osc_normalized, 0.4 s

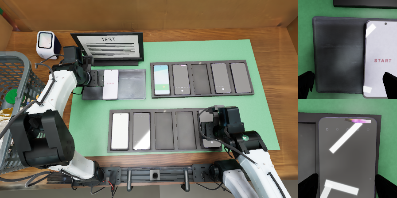R 182 -237 68, 33 0 -94, 2 -100 1, 75. L 410 283 84, 33 0 -94, -1 -100 0, 94. Camera 66 32 791, 33 -1 -94, -3 -100 0

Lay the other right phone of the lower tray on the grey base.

[0.204, 0.302, 0.085, 0.013, -0.006, -0.005, -0.34, 0.000, 0.000, 0.000, 0.000, 0.000, 0.000, -1.00]
